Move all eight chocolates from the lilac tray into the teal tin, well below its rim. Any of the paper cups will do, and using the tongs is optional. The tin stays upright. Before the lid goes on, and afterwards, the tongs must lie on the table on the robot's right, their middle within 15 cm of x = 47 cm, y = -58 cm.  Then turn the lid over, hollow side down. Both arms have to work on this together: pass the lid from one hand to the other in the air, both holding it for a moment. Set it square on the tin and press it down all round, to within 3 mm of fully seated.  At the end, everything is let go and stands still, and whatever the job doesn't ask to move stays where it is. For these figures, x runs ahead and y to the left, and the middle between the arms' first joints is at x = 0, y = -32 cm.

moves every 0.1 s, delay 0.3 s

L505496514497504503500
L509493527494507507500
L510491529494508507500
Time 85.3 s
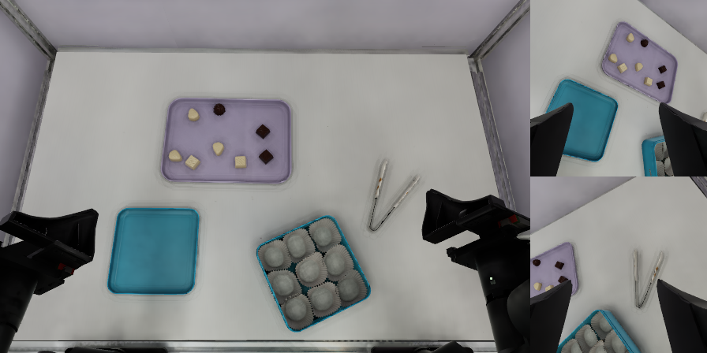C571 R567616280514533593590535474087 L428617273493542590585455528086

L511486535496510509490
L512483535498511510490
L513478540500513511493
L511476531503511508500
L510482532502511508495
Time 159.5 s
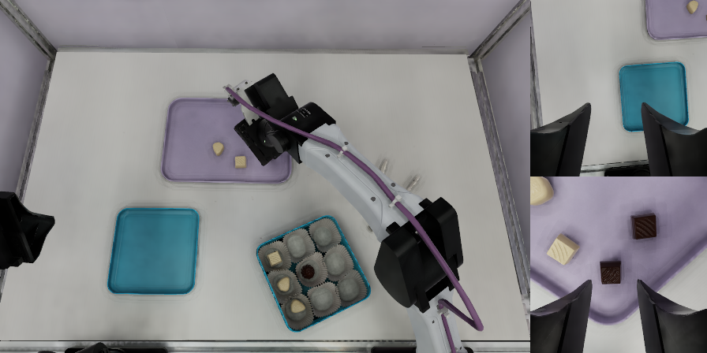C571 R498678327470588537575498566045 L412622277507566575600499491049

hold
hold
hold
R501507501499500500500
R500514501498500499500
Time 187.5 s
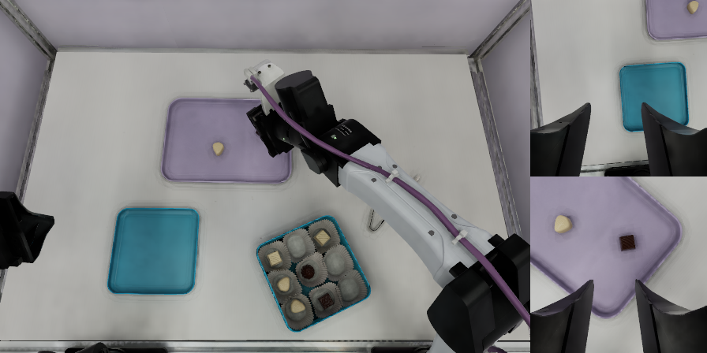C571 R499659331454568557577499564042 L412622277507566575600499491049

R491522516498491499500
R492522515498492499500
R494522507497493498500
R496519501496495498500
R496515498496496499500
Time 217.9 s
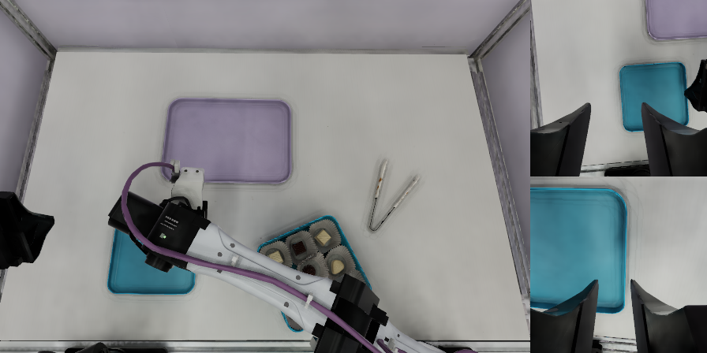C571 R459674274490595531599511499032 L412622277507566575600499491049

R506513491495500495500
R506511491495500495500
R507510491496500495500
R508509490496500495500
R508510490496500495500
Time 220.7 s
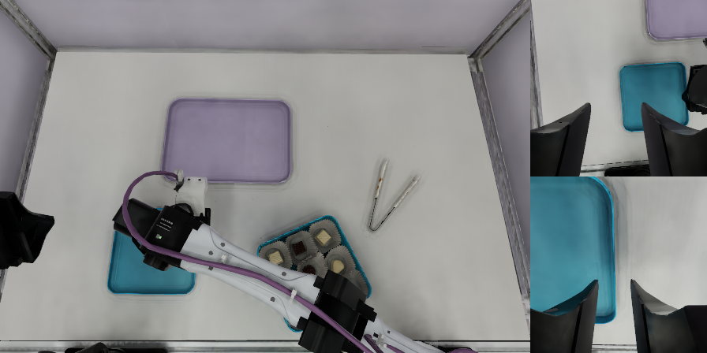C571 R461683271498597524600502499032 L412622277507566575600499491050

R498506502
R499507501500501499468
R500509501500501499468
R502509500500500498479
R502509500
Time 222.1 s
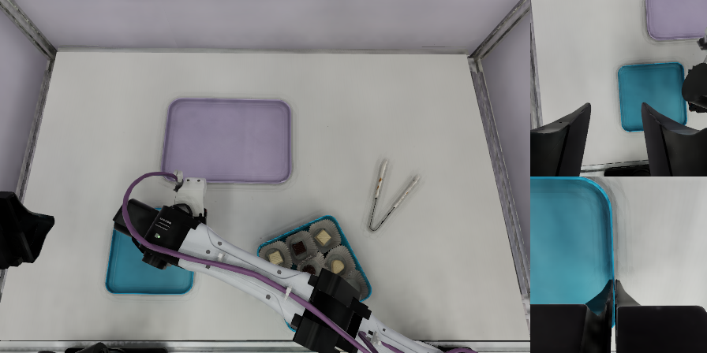C571 R460685272499597524600502499002 L412622277507566575600498492050

R497419508511498516499 L515502497495493482500
R493424510511498516499 L513501497496495485500
R492438510510498514499 L509499498497497490500
R493448517513494513499 L512499497496495487500
R494451525517490513499 L515499497494493482500
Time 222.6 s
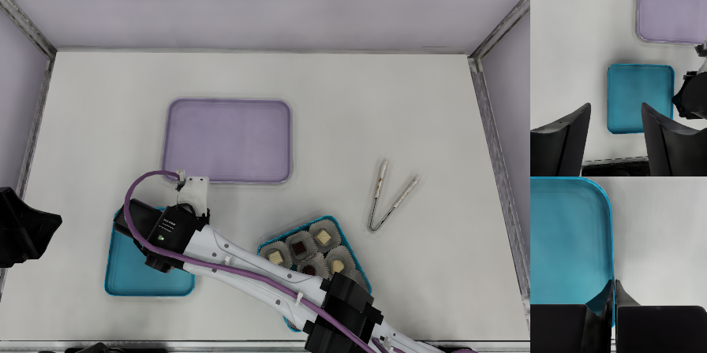C571 R462677271495596526600505499002 L415623277510567573599484500050

R494450534523486514499 L519498497493490477500
R491443543528485517499 L520497496492488474500
R491439551532485517499 L521495496491488474500
R491440554533485517499 L521493496491487473500
R493441554535486514499 L521492497490487474500
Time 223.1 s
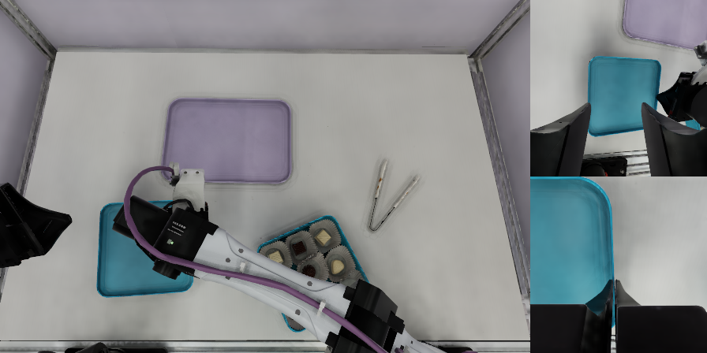C571 R461671274487593534599511509002 L418625276516569570594468510050

R496442551535487513499 L521492496490486473500
R500438550537489512499 L520491497489486474500
R503433548538490512499 L520491497489487474500
R500434539531493512499 L516491498491491480500
R503429539532495511499 L516491499491492480500
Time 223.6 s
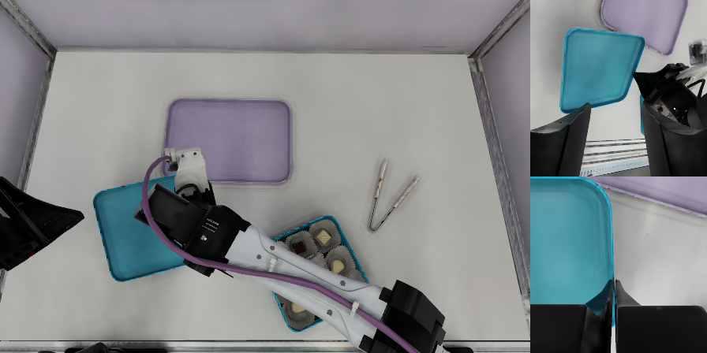C571 R463667288473580554595512529002 L424624276525571566579446529050

R498434530525497512499 L513491499493495485500
R507436530527497510499 L515491500492494483500
R516434531530498508499 L518490501490494480500
R525430533534499507499 L522489503487494477500
R518431529530500508499 L519490502490496481500
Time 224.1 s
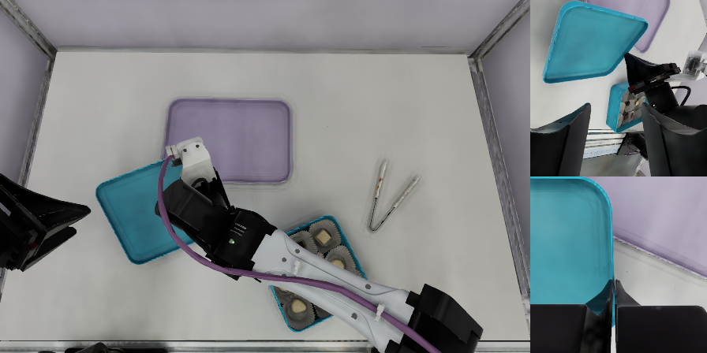C571 R466662297466564569591504541002 L428623276532571562561434544050

R507432524524500511499 L514491500493497487500
R510430522526501511499 L515491501492498486500
R523432520529501508499 L519489504489498482500
R524438517525502507499 L518490504490499484500
R529431518528504507499 L519491506488500482500
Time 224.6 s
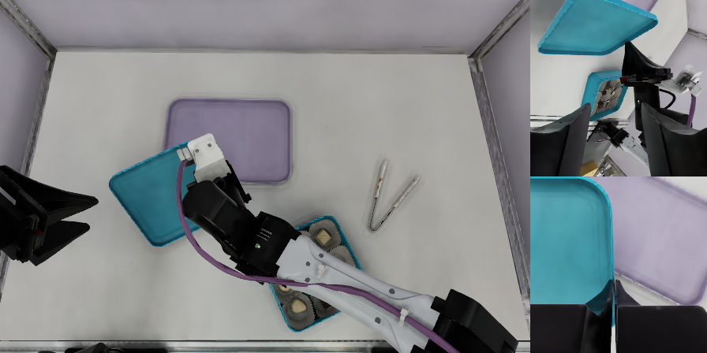C571 R473657304465549580590493544002 L433622278541571557545430555050

R517431516524503510499 L515491501492500487500
R526433513526504508499 L518489504490500484500
R522436512523504508499 L516490502491500486500
R533436510525506507499 L519489506489501484500
R539433508527507507499 L520490508487502483500
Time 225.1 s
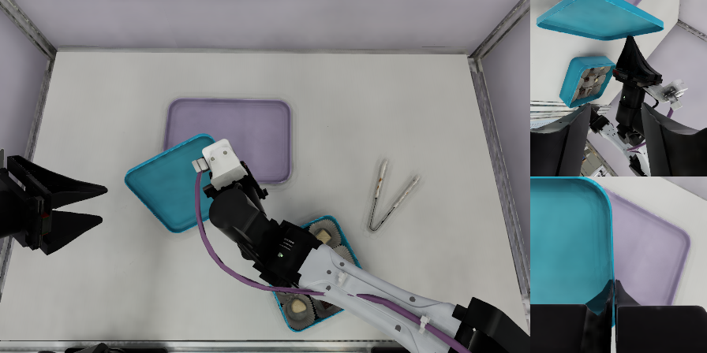C571 R481652307466535587589481542002 L437621281551570550534430563050

R539434506527507507499 L520490507487502483500
R543432504527508507499 L520490507486501483500
R544431502528509507499 L521490505486501483500
R546435499527509506499 L521488505486501483500
R549437495526510505499 L521489506485501483500
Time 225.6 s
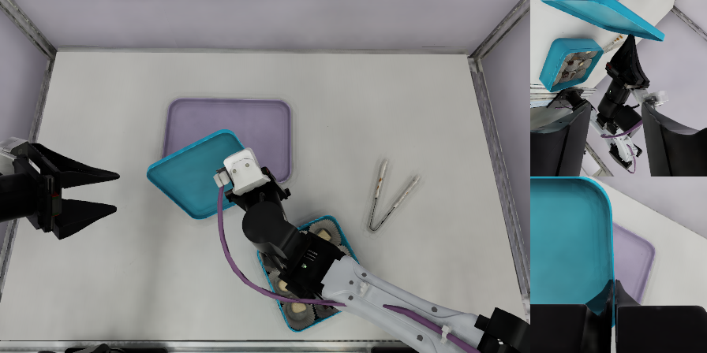C571 R493647308471520594589470534002 L442621286561567542524434571050

R550438493526510505499 L520490507484501483500
R553440490525511505499 L520490507484501483500
R541444492522509507499 L515490503487501487500
R541447490521509507499 L517489504485500486500
R543449487521509507499 L519489506483500485500
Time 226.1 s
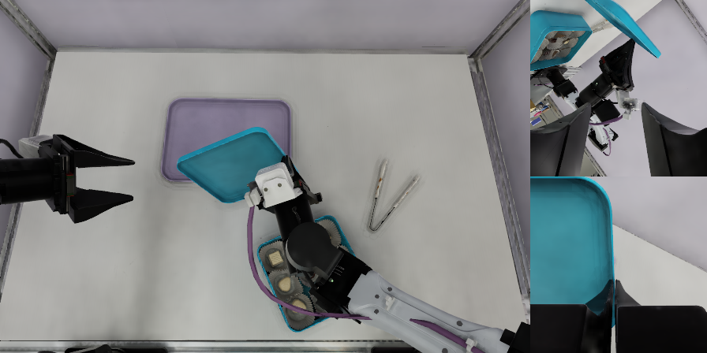C571 R508640307480503598589459520002 L448620290572562531515442580050

R541455486518508506499 L519489505484501485500
R531457490516506507499 L521492508480501483500
R518458495514504508499 L521493509478500482500
R511464496511502508499 L525492512475500481500
R509470497509501507499 L526493512473500481500
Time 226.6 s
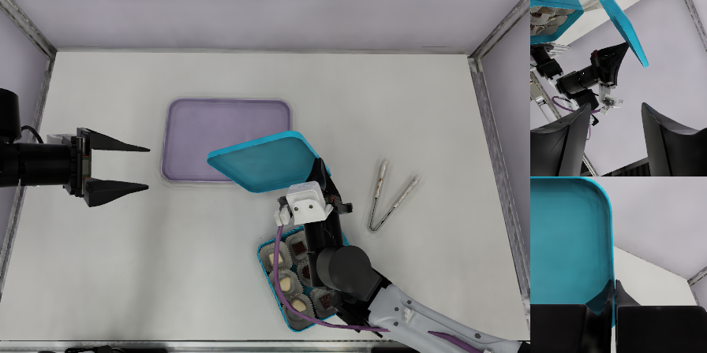C571 R521634304489490599589454505002 L453620294579557522509453588050

R508472497508500507499 L519491508479500485500
R507472497508500507499 L517490506480500486500
R507474497508500507499 L514490505482499488500
R505480497506500506499 L515490505482500488500
R502490498504499503499 L514492504483500489500
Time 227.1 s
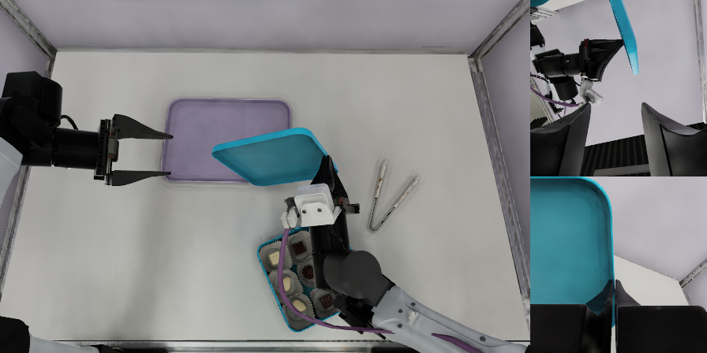C571 R523630303492485599589455501002 L461622300587548509505473596050

L512492503484500490500
R498503501 L510492502485499491500
R497504501 L509491502486499491500
R497503501 L510492502486500491500
R497503501 L509492503486500491500
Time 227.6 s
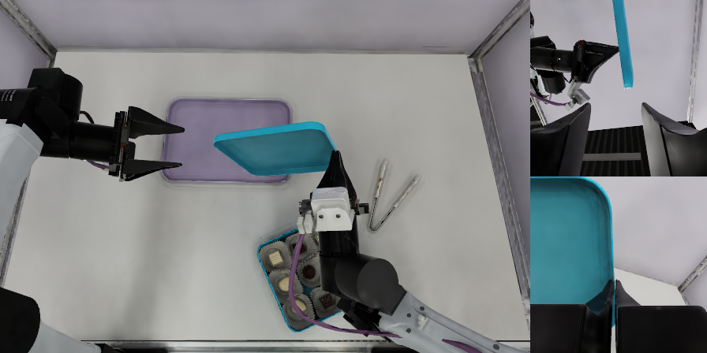C571 R525624302494477597592462497002 L465623303591542503503486599050

R497503501 L507492501488500492500
R498504501 L505491499490500494500
R498504501 L503490497492499495500
R499504501 L503489497493499495500
R499504501 L502490497493500495500
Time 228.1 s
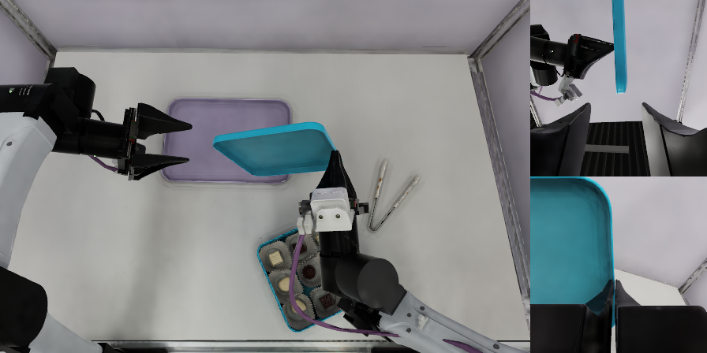C571 R525624302493477597592462498002 L467624305593538500503494600050

R499504501 L502490497494500495500
R499504501 L502492497495500496500
R499504500 L502495498496500497500
R500503500 L501498498498500498500
hold
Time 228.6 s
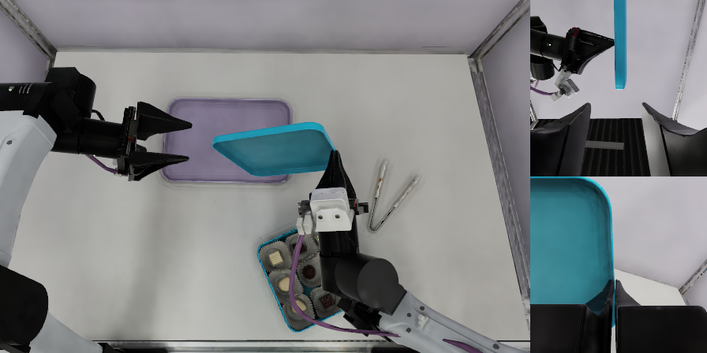C571 R525624303493477597592461498002 L468622305594535499502498600050

hold
hold
L499502501
L499502500
L499502500
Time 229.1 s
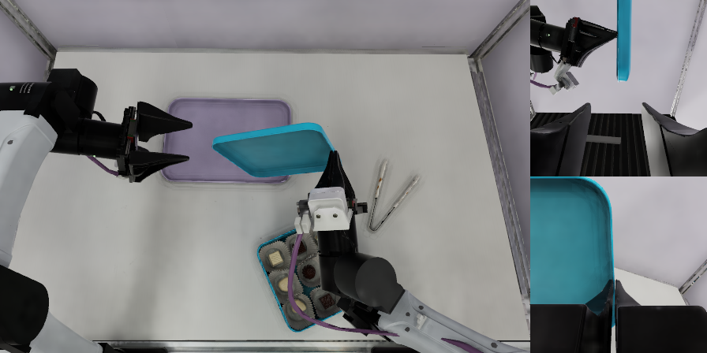C571 R525625303492478597592461498002 L468621304594533498502500600050

L500502500
hold
L500502500
L510506504
L518509506
L519509506500501500500
L520507505
L516503505
L514504505
L511501504
L510498502504499500500
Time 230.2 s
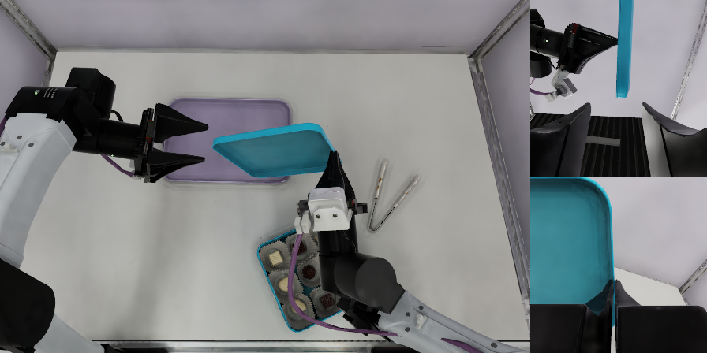C571 R525625303492478597592460498002 L474624305594533495504503600050

L509496500504499500500
L509496499504499500500
L510493498505500500500
L510491498506500500500
L507490498506499500500
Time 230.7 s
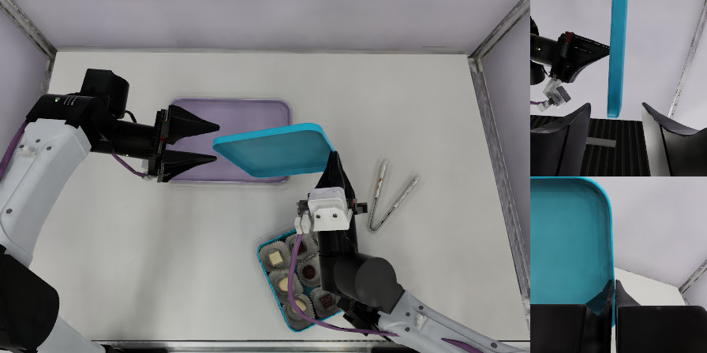C571 R525625303492478597592460498002 L478628306594533495503505600050

L504490497506499500500
L501490497505499500500
L500489498506499500500
L500489497505500500500
L500489497505500500460
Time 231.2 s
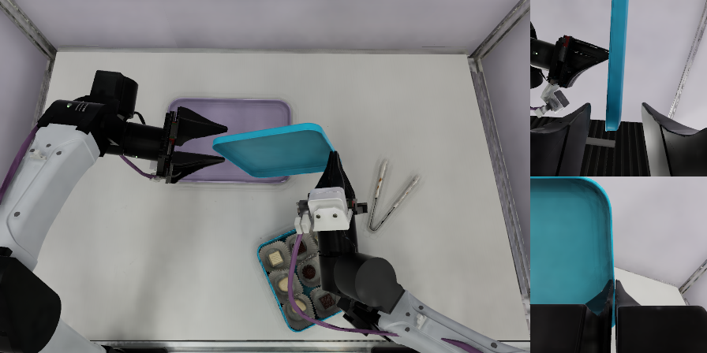C571 R525625303492478597592460498002 L481629307594532495503505600050

L500490497505500500460
L500493498504500501461
L501497499502500501486
L501499500501500500486
L501499500501500500486
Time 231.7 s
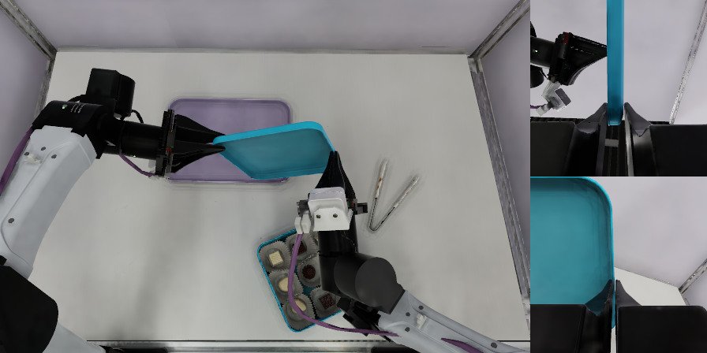C571 R525625303493478597592461498002 L481627306595532497503502600015

hold
hold
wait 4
R499500500499500500531
R499500500499500500531
R499500500499500500526
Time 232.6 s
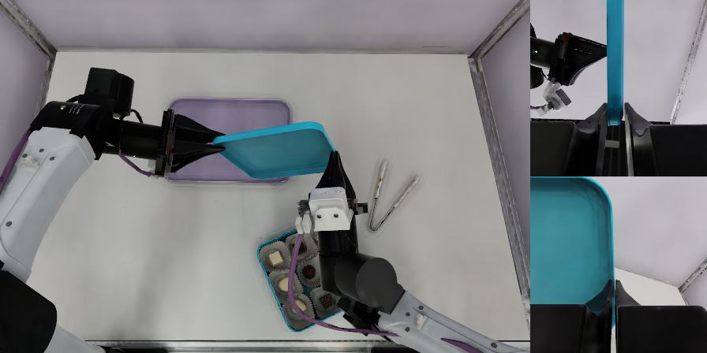C571 R525625303493478597592461498002 L481626306594533497503501600015

hold
R500497500 L498502500
R501496500 L498502500
R501496500 L498502500
R501499487
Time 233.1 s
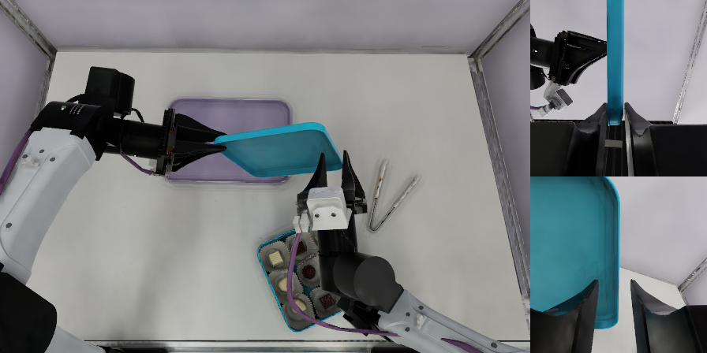C571 R525626303493479598591459498032 L482626306594533497503499600015

R500502473
R509505462
R519506458
R522502472502502500500
R532498484502503501500
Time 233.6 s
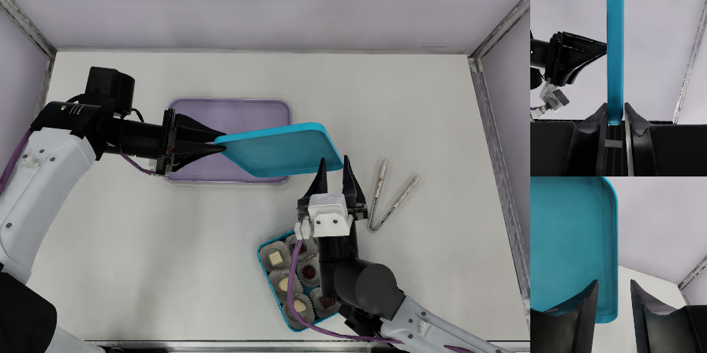C571 R525626299492480598592460499032 L482626306594533497503500600015

R537498492502503500500
R544501493
R534502496500500497500
R528510500497498491500
R525520505493496485500
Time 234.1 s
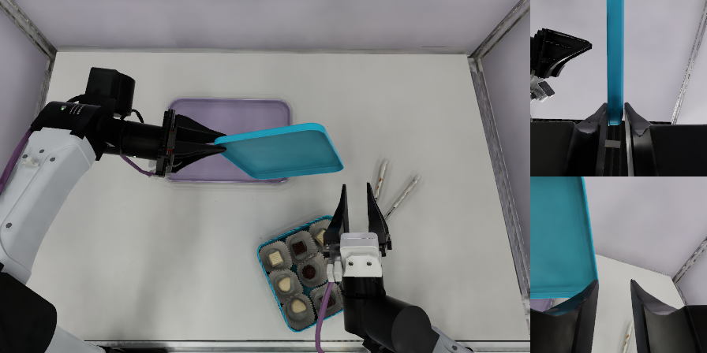C571 R535624289495477597593464496032 L482626306594533497503501600015

R523528507490496483500
R519528512487495480506
R509529518483494476506
R506533524479493473509 L504503496506503499490
R504530527477493472505 L508504491512507498490
